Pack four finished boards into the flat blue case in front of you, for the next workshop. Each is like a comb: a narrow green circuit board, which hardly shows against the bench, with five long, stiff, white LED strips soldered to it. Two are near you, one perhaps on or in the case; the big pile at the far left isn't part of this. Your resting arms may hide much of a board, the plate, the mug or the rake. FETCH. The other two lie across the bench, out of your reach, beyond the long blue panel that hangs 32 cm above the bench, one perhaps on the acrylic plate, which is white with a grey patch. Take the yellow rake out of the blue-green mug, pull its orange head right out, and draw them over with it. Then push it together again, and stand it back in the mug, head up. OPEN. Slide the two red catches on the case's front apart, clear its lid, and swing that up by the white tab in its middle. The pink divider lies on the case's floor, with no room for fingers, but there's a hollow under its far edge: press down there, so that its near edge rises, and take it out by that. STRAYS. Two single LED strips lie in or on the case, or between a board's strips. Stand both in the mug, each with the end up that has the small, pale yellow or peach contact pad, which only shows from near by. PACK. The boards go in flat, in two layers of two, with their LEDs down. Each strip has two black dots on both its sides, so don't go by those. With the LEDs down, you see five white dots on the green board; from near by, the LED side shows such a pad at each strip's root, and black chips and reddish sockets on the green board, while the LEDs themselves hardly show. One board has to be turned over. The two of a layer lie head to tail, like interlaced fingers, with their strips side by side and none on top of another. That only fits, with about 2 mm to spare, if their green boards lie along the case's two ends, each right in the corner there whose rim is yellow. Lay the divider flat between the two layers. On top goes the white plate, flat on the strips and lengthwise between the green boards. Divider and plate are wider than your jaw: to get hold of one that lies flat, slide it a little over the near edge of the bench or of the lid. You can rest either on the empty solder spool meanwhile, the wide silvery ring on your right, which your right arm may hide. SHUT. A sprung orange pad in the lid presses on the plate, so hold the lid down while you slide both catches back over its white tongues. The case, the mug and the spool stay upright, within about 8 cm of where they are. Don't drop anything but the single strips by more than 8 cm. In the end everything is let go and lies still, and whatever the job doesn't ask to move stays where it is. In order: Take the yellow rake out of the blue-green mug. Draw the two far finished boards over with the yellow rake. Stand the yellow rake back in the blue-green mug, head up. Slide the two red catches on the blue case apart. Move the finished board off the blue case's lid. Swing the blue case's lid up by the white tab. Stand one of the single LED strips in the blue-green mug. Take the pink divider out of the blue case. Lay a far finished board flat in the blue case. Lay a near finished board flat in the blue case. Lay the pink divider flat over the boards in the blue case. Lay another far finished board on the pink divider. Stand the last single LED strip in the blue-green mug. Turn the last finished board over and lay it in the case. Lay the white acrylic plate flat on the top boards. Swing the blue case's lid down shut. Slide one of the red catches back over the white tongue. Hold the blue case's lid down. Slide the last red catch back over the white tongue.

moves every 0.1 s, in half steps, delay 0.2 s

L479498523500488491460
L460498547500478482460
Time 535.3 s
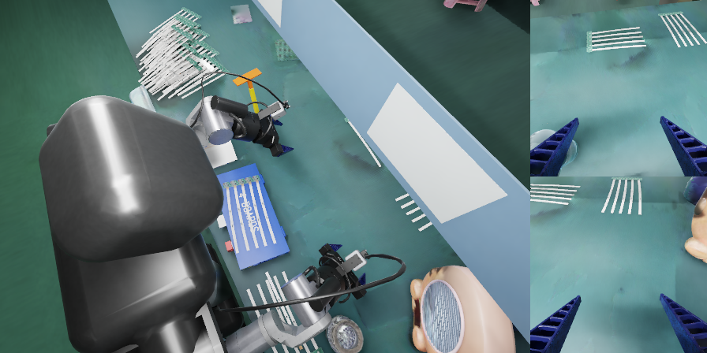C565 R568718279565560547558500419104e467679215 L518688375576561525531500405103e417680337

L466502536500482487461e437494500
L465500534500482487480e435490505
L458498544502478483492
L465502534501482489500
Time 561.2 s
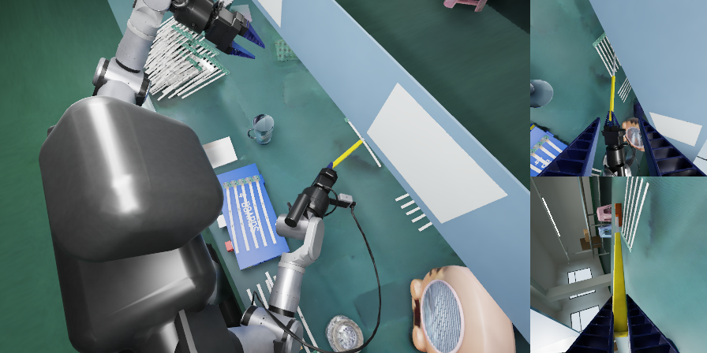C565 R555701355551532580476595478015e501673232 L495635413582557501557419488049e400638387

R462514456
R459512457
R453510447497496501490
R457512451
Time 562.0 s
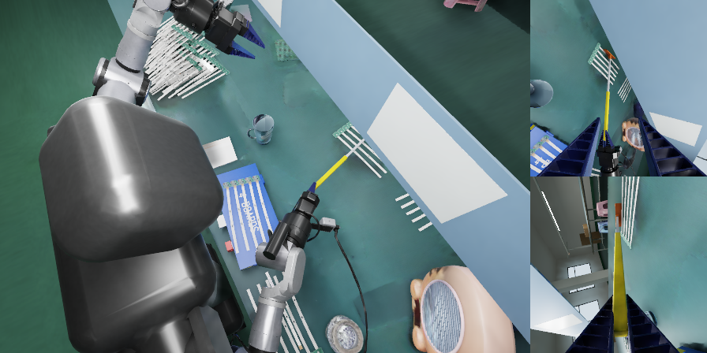C565 R538701336548531582477595477016e490675211 L495635413582557501557419488049e400638387

R454510445
R458512450
R458510450498498504490
R455510443499496502490
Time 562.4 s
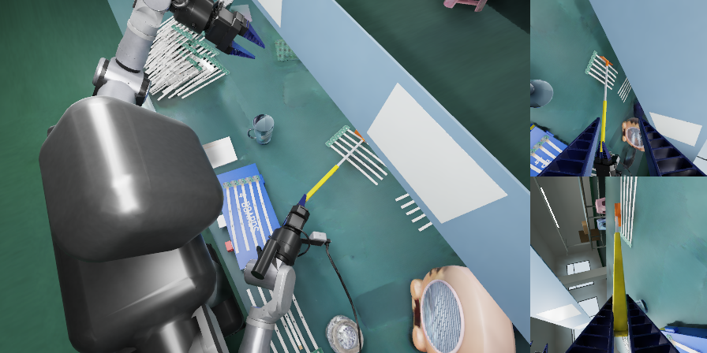C565 R530702326546531583478595477016e483673200 L495635413582557501557419488049e400638387

R461512449
R461510449496498503490
R457510442
R462510447499498502490e451472459
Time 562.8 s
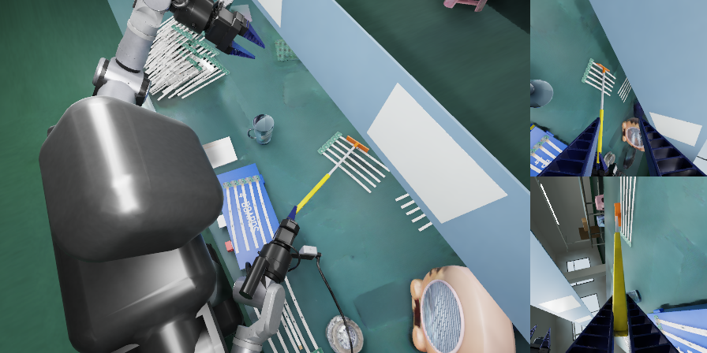C565 R522702316544531584478595477016e475669191 L495635413582557501557419488049e400638387

R462510447
R460510442496498503490
R464510448
R464510448497498501490
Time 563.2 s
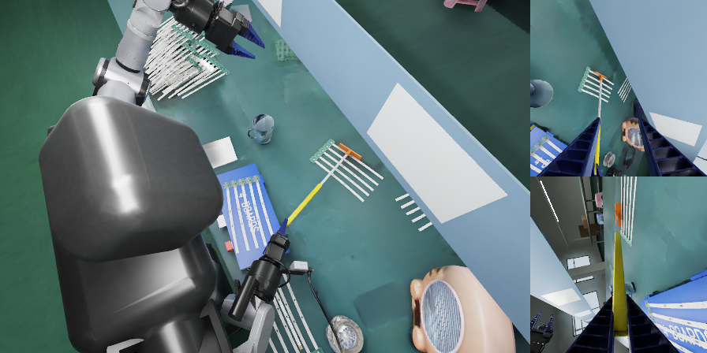C565 R514702305543531585479595477016e466663182 L495635413582557501557419488049e400638387

R458510441
R463512445499498502490
R465512446
R461512440496498503490
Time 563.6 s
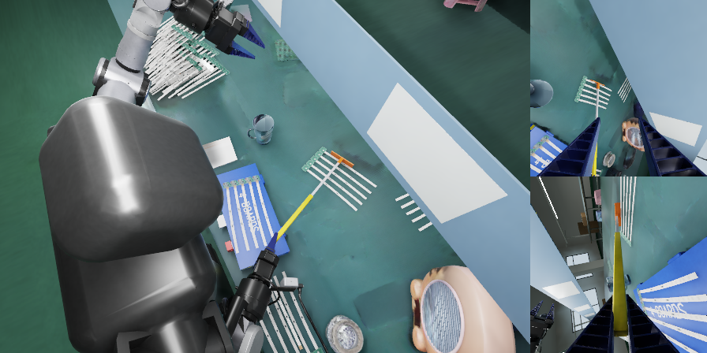C565 R506702295541530586479595476016e458654175 L495635413582557501557419488049e400638387

R466512447
R468510448497498501490
R463510441
R463512441496498500490
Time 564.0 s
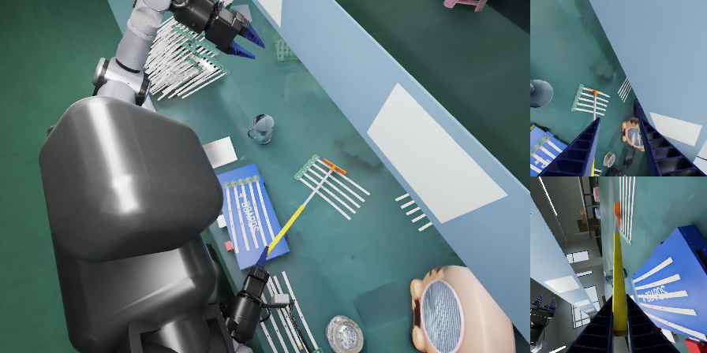C565 R499703285539530587480595476016e451645170 L495635413582557501557419488049e400638387

R465512444495498502490e491454482
R485474472e507452477
R504438502
R532436521500502500490
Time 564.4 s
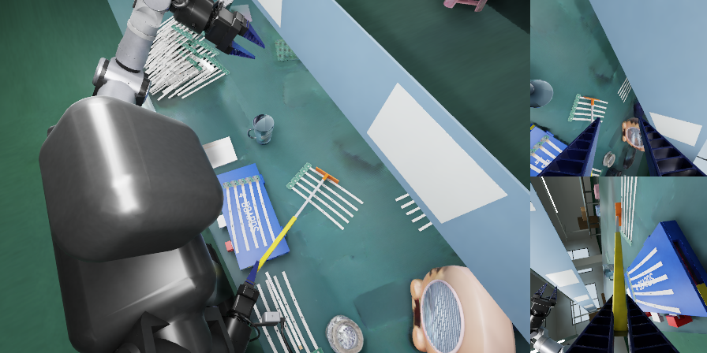C565 R493702275538531587481595475015e448636167 L495635413582557501557419488049e400638387

R551452524503504499490
R546470519503504499490
R548484520501506498490
R562496520501508498490
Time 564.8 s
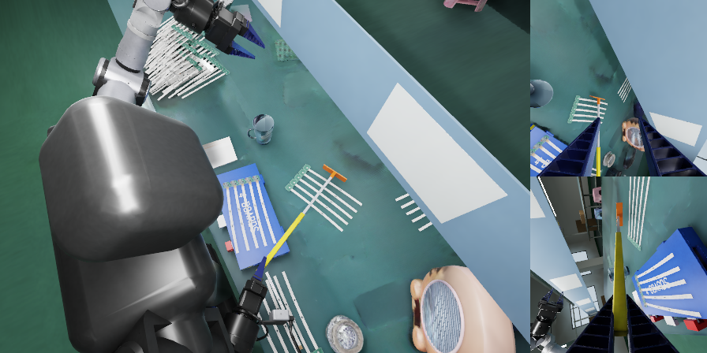C565 R499692277540532586479594475015e452632165 L495635413582557501557419488049e400638387

R570496522503508499490
R545500514
R544500515499506497490
R560504519500508500490
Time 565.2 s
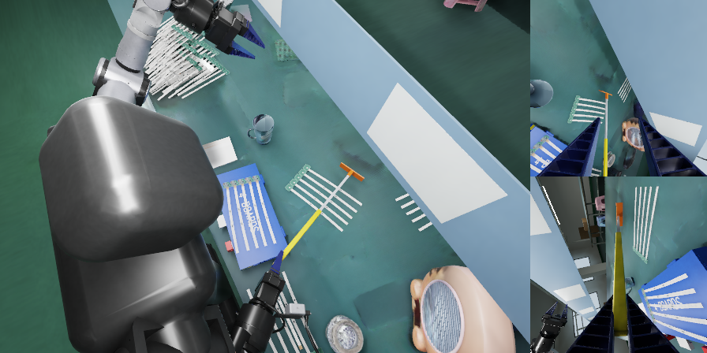C565 R511691281544531584478595477015e457639166 L495635413582557501557419488049e400638387

R569500524501508498490
R542500515
R542498515501506498490
R558502518502508501490
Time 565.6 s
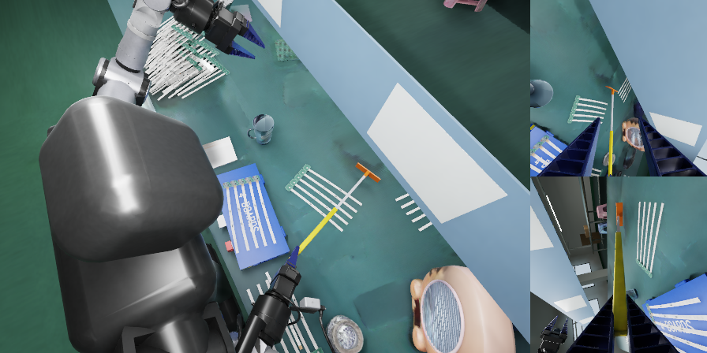C565 R522692284549531582478595477015e463646169 L495635413582557501557419488049e400638387

R569500524502508501490
R544500515
R542500515501504498490
R558504518500508500490
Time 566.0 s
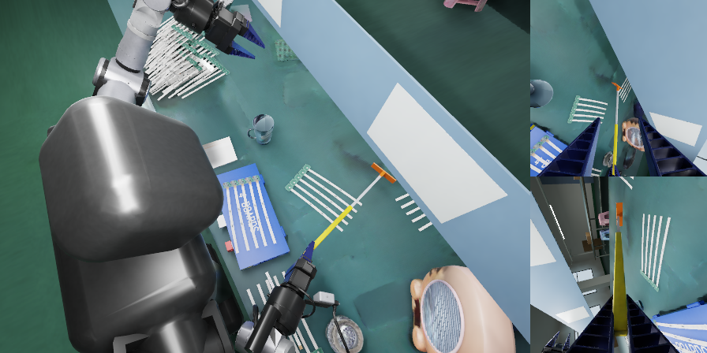C565 R534692288553531579476595479015e470652172 L495635413582557501557419488049e400638387

R570500522500508500490
R541498516
R542500515501506498490e519522525
R558504518500508500490e526530533
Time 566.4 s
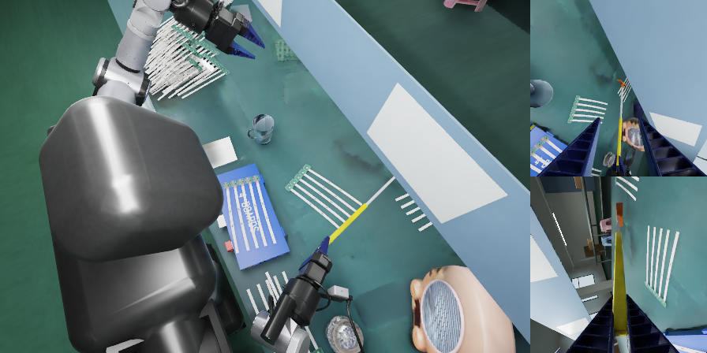C565 R545692291556531577476595480015e477657177 L495635413582557501557419488049e400638387

R570500522500508500490
R545498514
R544498515500506500490
R560502519500508500490
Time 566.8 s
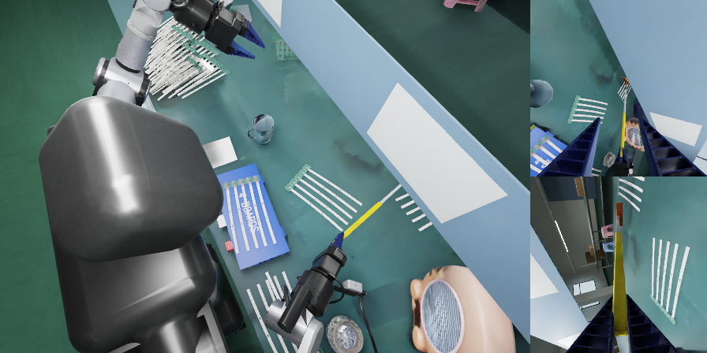C565 R556693294560531574475595481015e483662183 L495635413582557501557419488049e400638387

R569498524501508498490
R543500513
R542500515500506500490
R560502519500508500490
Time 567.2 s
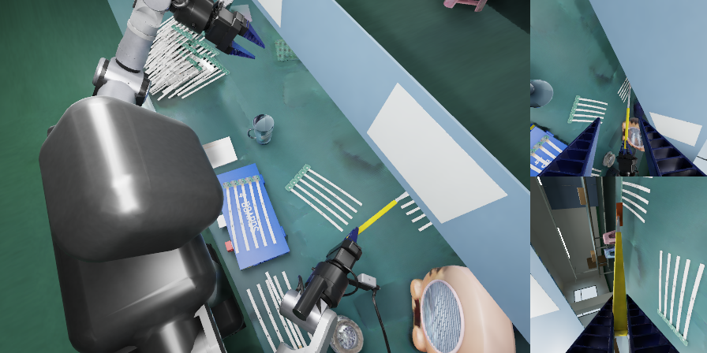C565 R567693298564530571474595483015e489665189 L495635413582557501557419488049e400638387

R569498524500508500490
R545500514
R542500515502504501490
R557502520502506501490
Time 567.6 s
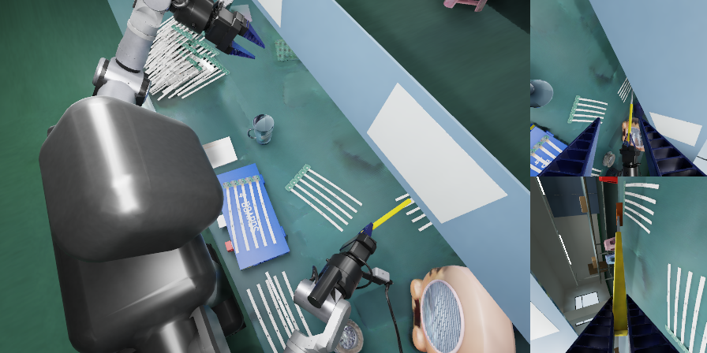C565 R578693301567530567473595484015e496666196 L495635413582557501557419488049e400638387

R564498524500508500490e528510550
R542500515e515508537
R535500511500504500490
R538500510500504500490
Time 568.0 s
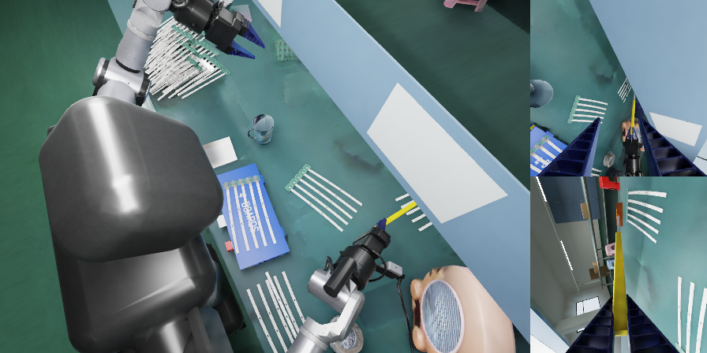C565 R589693305570530565472595485015e501667203 L495635413582557501557419488049e400638387

R534496513501504498490
R526498511
R520500510500502500490
R517498506
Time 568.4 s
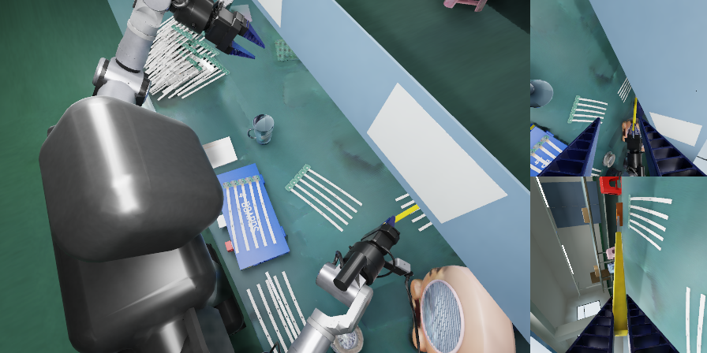C565 R596693306572530562472595486015e504668208 L495635413582557501557419488049e400638387

R512498506
R511500505500502500490
R511500505
R512498506
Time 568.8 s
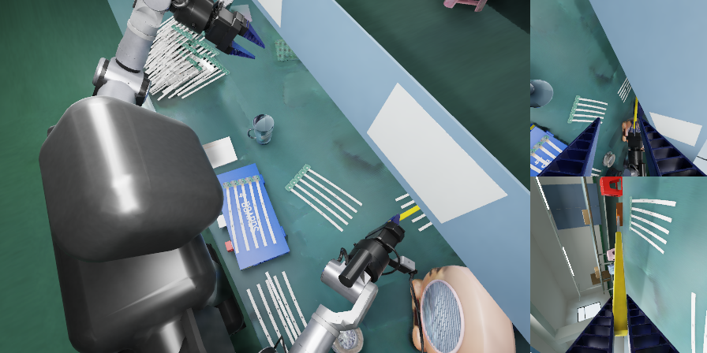C565 R599693307573530562472595487015e506667210 L495635413582557501557419488049e400638387

R512498504
R505500503
hold
hold
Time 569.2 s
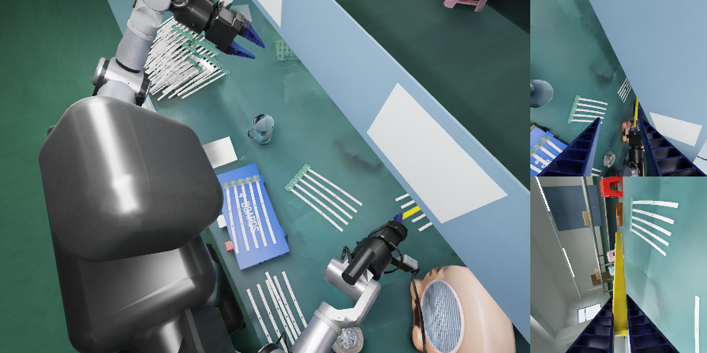C565 R601694308573530561471595487015e508667212 L495635413582557501557419488050e400638387

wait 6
R507518490498496499490 L482490522
R514536480496488498490 L463478542
R516540477496490500490 L465476543498500499500
R508536488 L465478543
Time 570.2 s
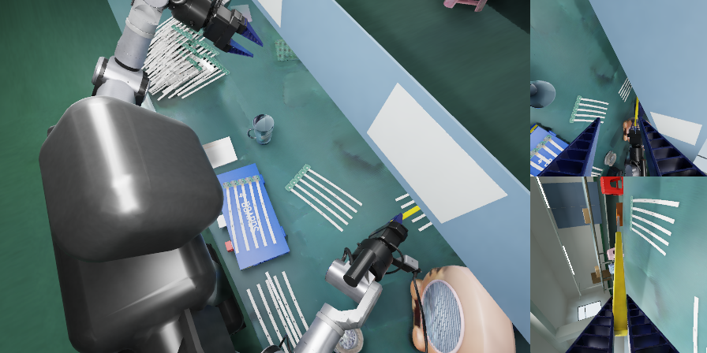C565 R602695308571530563472595486015e509665211 L493634416582558500557419487050e399636387

R500534500 L459474549
R497530501 L465476543e484462505
R492524494 L466476541497500496500e482458504
R483526489 L459478549
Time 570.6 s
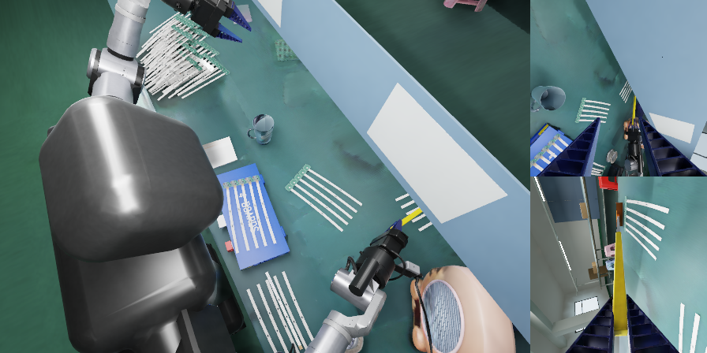C565 R604702306569530565474595484015e512662209 L485629425582557500557419487050e398630389

R484526487 L465480543
R474520480 L483488520
R464512473 L495496504
R458512468496500503490 Le484486496
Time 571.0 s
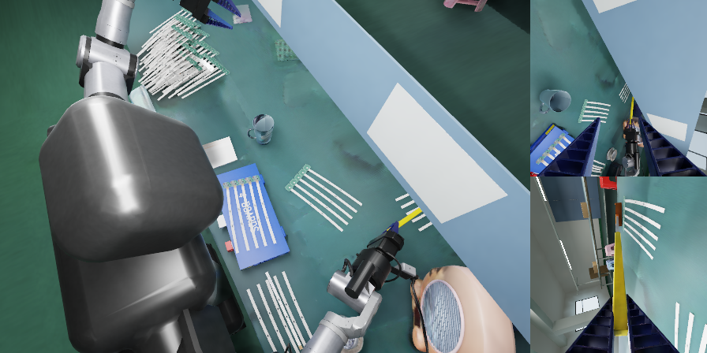C565 R601704304569529566474595485015e510664208 L478625433582557499556418488050e396622390

R458512468 Le482484495
R448510460498500504490 L499506502
R440510454497498505490
R448510460
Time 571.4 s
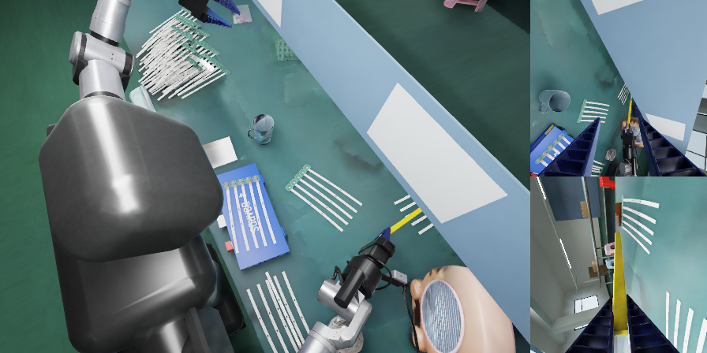C565 R593704299569529566475595484015e503665202 L478625433583556499556418488050e395620390

R447508462
R441508457
R447510458 Le488486496
R447510458 Le487486495
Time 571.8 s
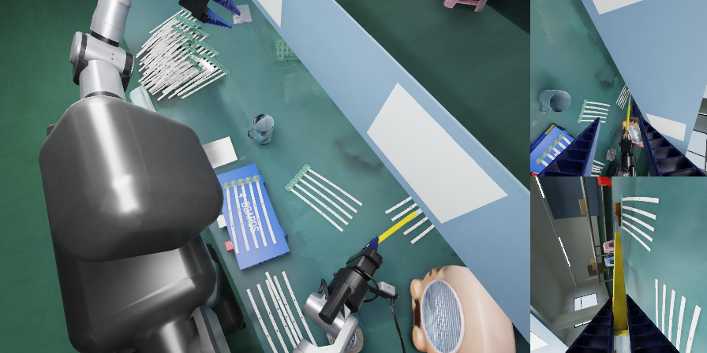C565 R582703291568530567474595483016e494665192 L478625433583556499556418488050e395620390

R442508455498500504490 L496504503
R447508459
R447506459496500503490
R440506454
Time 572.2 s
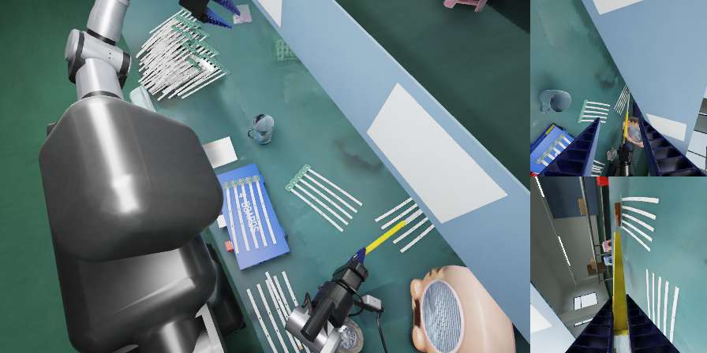C565 R571703284568531567474595483016e484663185 L478625433582557499556418488050e393619390

R446508457497500505490
R447508458
R444506456
R447508458498500504490
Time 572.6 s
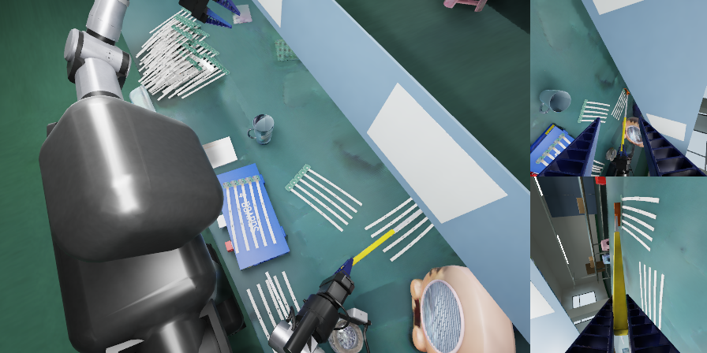C565 R561702276567532567473595482016e474658178 L478625433583556499556418488050e393619390

R447508458
R443508453496498503490
R446508457 Le492490498
R447508458 Le492490498
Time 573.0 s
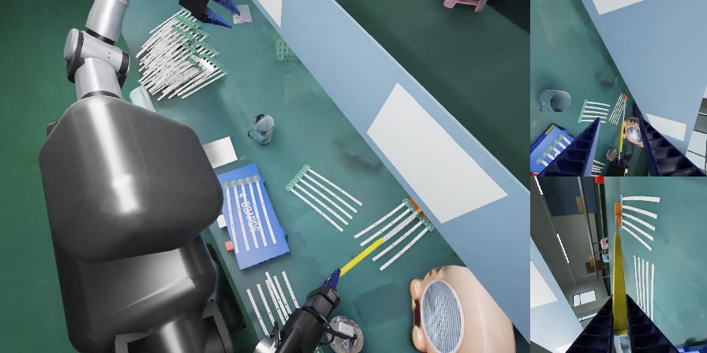C565 R550701268566532568473595482016e464652172 L478625433583556499556418488050e393619389

R443506453
R448508456
R447508455495500504490e473448482
R443506453495500504490e476440481
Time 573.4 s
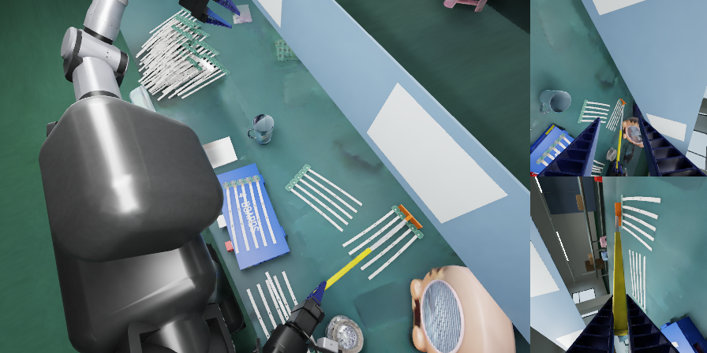C565 R539701260565532569473595482016e456643168 L478625434583557499556418488050e392618389

R446508457497500505490
R446508457
R443508453
R448510456
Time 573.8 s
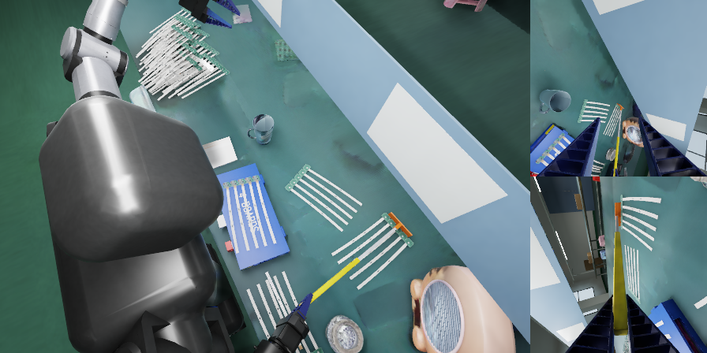C565 R529700252565533569473594481016e450632165 L478625433583556499556418488050e392618389

R448510456495498504490
R444508451495498504490
R461510467495500504490
R463510468
